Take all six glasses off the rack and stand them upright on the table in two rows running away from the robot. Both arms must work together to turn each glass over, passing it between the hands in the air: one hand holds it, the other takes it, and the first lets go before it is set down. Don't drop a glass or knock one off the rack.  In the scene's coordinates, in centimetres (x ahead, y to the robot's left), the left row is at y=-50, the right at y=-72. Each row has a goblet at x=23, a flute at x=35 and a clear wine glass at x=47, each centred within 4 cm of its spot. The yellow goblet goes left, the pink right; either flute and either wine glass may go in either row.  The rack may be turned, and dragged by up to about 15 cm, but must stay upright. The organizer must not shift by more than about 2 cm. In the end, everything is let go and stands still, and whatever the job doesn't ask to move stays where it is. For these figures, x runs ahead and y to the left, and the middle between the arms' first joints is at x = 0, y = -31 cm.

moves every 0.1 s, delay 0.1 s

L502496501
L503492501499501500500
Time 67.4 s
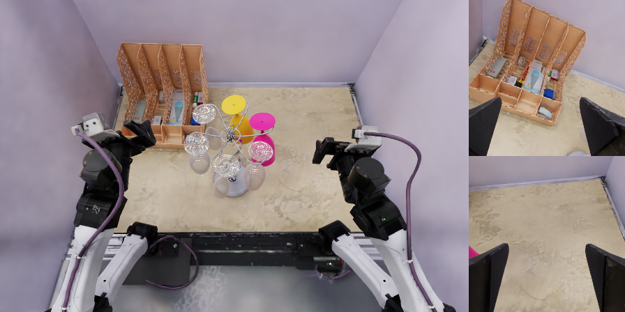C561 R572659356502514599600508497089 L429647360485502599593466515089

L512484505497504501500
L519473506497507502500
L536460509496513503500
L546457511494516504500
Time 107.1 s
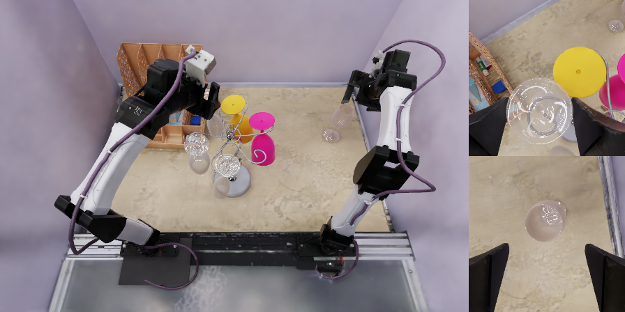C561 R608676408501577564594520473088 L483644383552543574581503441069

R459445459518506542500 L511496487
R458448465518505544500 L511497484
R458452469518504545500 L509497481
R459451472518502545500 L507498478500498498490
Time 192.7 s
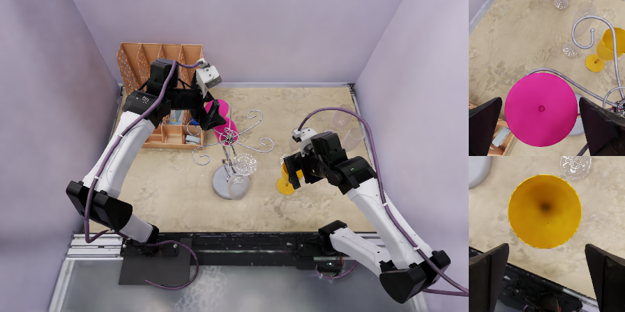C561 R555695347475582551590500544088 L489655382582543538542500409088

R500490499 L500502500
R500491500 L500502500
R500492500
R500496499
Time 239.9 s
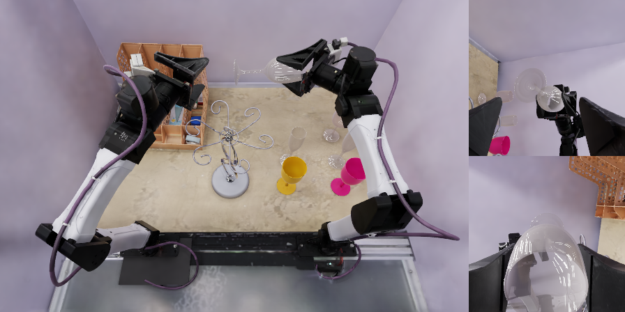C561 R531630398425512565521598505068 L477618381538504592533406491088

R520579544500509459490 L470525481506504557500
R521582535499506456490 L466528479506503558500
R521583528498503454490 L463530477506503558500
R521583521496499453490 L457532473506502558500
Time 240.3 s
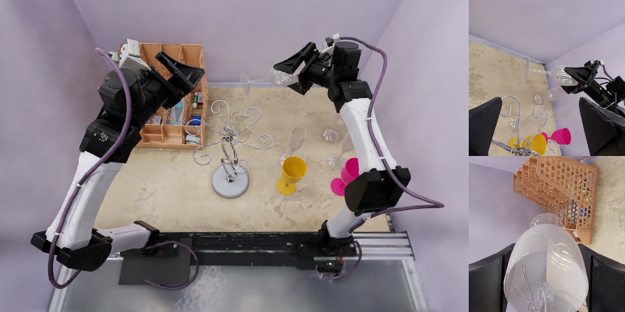C561 R536648412439533572552586504068 L471619377537512592569430482088

R521582514495495452490 L451529468507501557500
R523582507493492452490 L448524465507500550500
R525581502492490452490 L448521465506500543500
R526579496491487453490 L456521471503499533500
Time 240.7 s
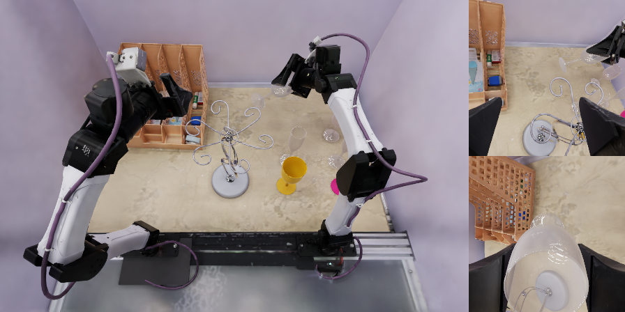C561 R540670420456558569583556505068 L460624368532520593592472474088

R526576492490485454490 L464525478499499526500
R525569488490484459490 L476529487496499519500
R523561487490485464490 L483530493494499515500
R519549485492489474490 L490527496494500510500
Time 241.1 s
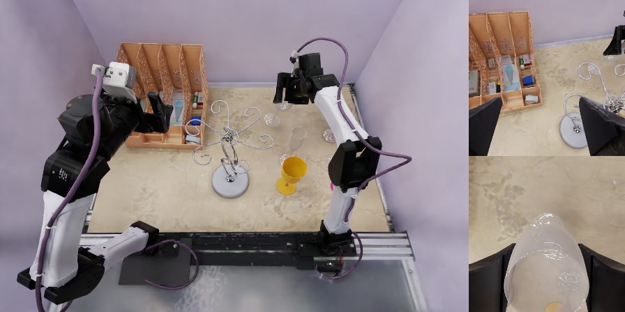C561 R546691421474575561597520516068 L450624361526520595597494475088

R515543483492492481490 L493522496494500507500
R512538482492495487490 L495519497495500505500
R508531484493497491490 L496518497495500503500
R505523488495498495490 L497517498495500503500
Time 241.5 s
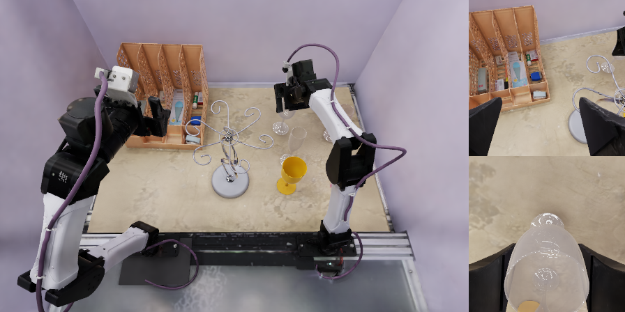C561 R549700419483581557597504523068 L448626360525522594597500475088

R503519488495498496490 L497517498495500502500
R502517488495499497490 L498517499495500502500
R502515487495499498490 L498517499494500502500
R502516487494499498490 L499515499495500502500
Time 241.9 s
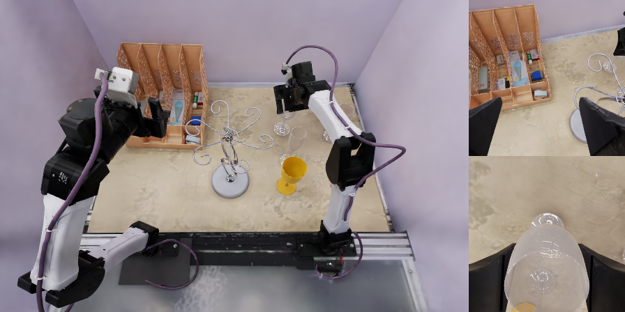C561 R550701420484581557597502524068 L448627360524523594597500475088

R501516486494499498490 L500510499496500501500
R501515486494499498490 L500506500
R501513487494500498490 L500502500
R501507490496500499490
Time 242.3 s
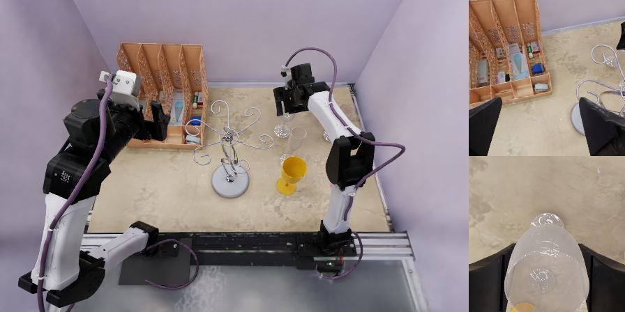C561 R550705418485582554597502524068 L448630360524527593597501475088

R501502493
R502501494
R502500495
R501498497
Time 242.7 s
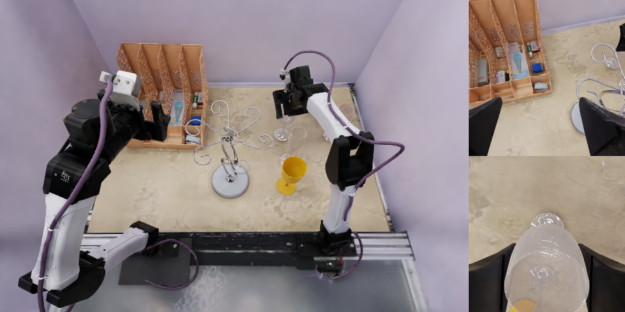C561 R550706417485584553597501525068 L448630360524527593597501475088

R501497499
R501496499 L500498500
R500496500 L500498500
R500496500 L500498499
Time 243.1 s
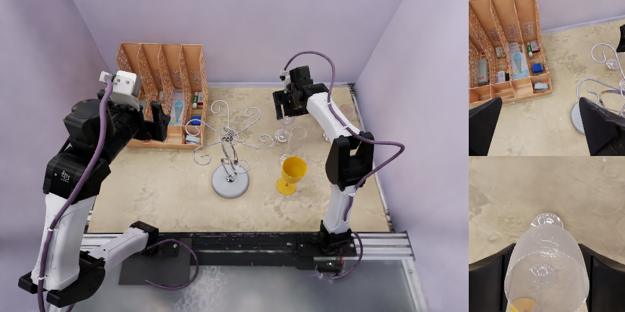C561 R550706416486584552597501525068 L448630360524527593597501475088

R500496501 L500498500
R500496501
R500496501
R500496501 L500498500
R500497501 L500498499
R500498501 L500498500
hold
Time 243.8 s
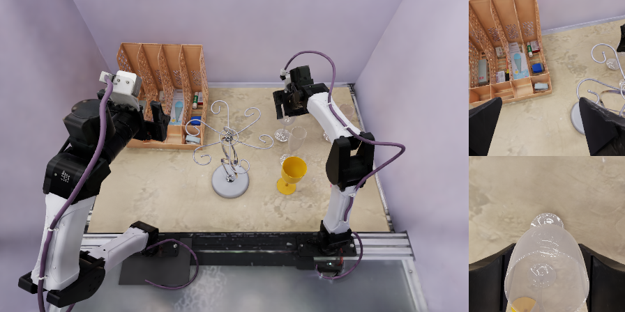C561 R550705416486584552597501525068 L448630360524527593597501475088

hold
L500498500
L500498499
R500503501 L500498500
R500506501
R500507501
R500509501 L501498500
R499509502 L500498499
R499508504
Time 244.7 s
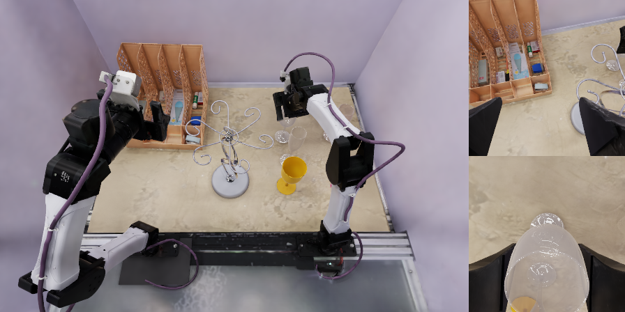C561 R550707415486585551597501524068 L448630359524527593597501475088

R499508504
R499507505
R499508504
R499509504
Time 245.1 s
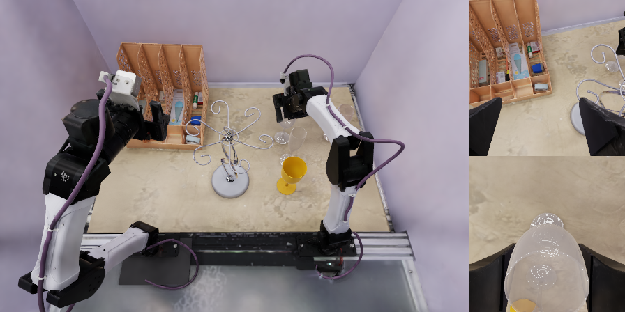C561 R550709415486584552597501525068 L447630359524527593597501475088

R500500500
hold
hold
hold
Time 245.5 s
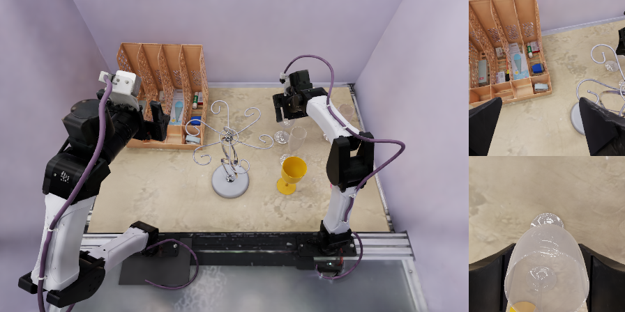C561 R550709415486584553597501525068 L447630359524527593597501475088

R500500500500500500522
R500501500500500500522
R500501500500500500521
R500502500
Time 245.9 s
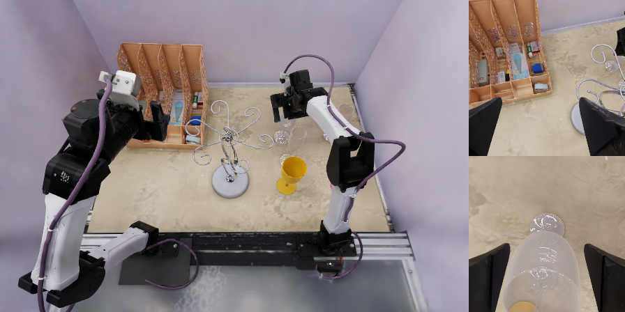C561 R550708415485583553597501525088 L447630359524527593597501475088

R500504500
R500505500
R500505500
R500498498
R501491497
R502477494
R502463492
R502447490
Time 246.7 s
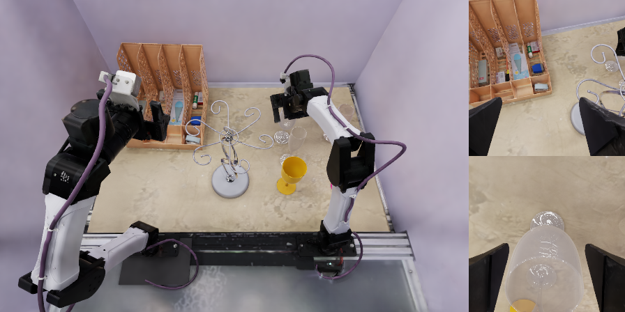C561 R551707414486585551597501525088 L447630359524527593597501475088

R502436490
R503441487
R504452485
R504472486497500499500
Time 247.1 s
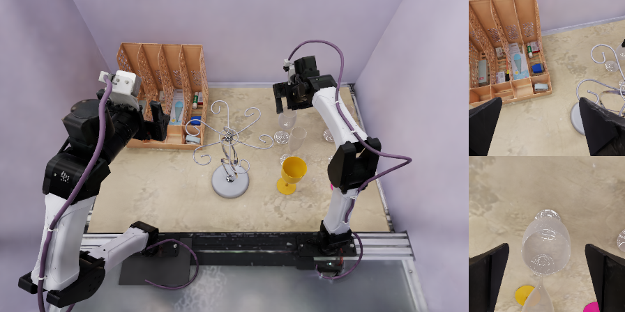C561 R551689414485582556597501525088 L447630359524527593597501475088

R503487488496500499500
R502495491496500499500
R502496494
R501494498
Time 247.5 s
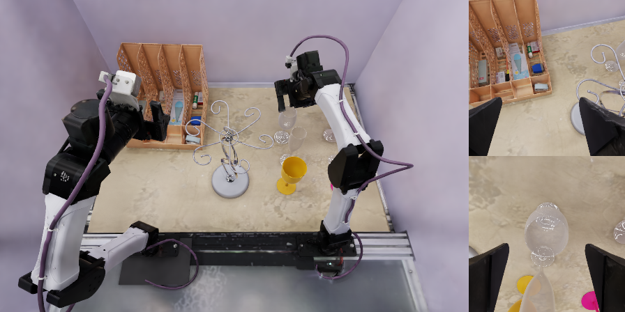C561 R551688411485584553597501525088 L447630359524527593597501475088

R500493500
R500494501
hold
R500504500
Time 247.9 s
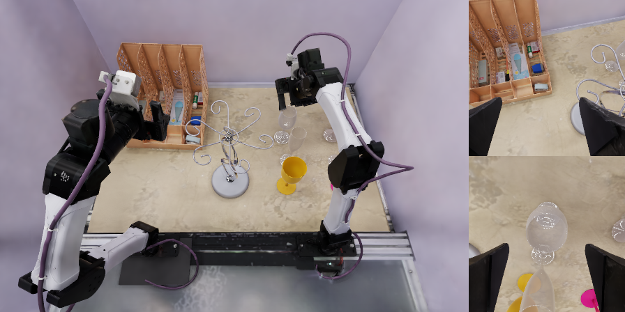C561 R551685411485583554597501525088 L447630359524527593597501475088

R500505500
R500504501
R500504502
R500504502
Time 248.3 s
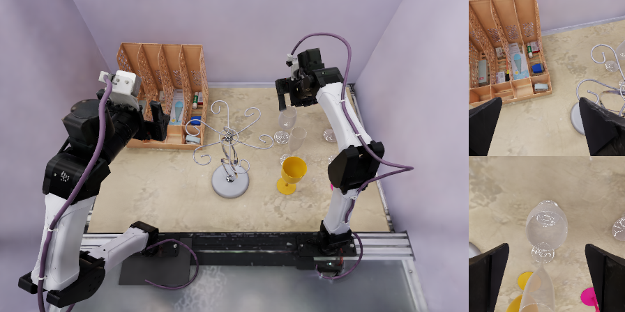C561 R552685410485584553597501525088 L447630359524527593597501475088

R500503502
R499502502
hold
hold
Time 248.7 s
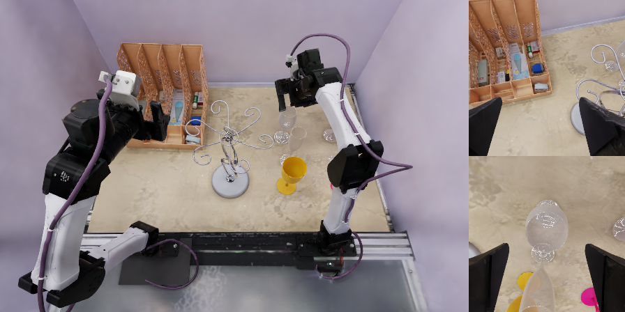C561 R551686411486584552597501525088 L447630359524527593597501475088

hold
hold
hold
hold
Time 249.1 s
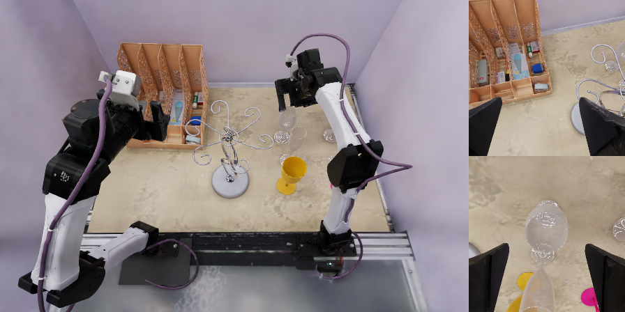C561 R551686411486584552597501525088 L447630359524527593597501475088

hold
hold
hold
hold
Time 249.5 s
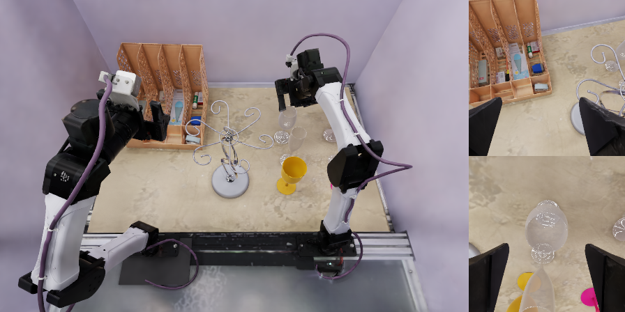C561 R551686411486584552597501524088 L447630359524527593597501475088

hold
hold
hold
hold
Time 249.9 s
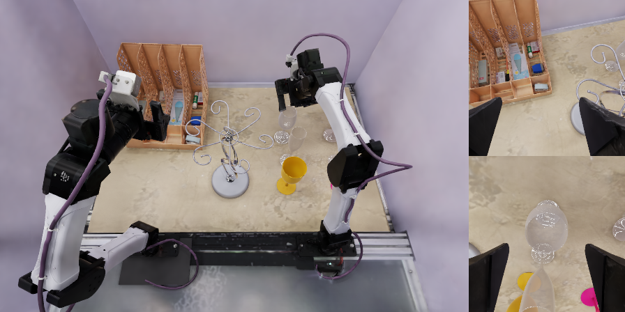C561 R551686411486584552597501524088 L447630359524527593597501475088

done
